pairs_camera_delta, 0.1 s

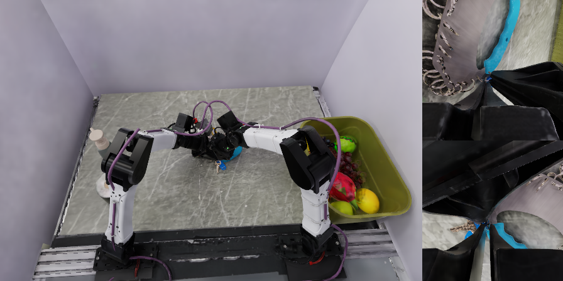R 33 67 980, -51 32 80, 37 -76 54, 6. L 12 67 987, 79 24 57, 62 -31 -72, 2. Camera 881, -2 -57 -82

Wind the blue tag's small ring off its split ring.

R: position x=+2 y=+1 z=+0 rotation rx=+0.8 ry=-1.2 rz=+1.3 grip=-2 | L: position x=+0 y=+0 z=+0 rotation rx=-0.1 ry=+0.0 rz=+0.0 grip=-2
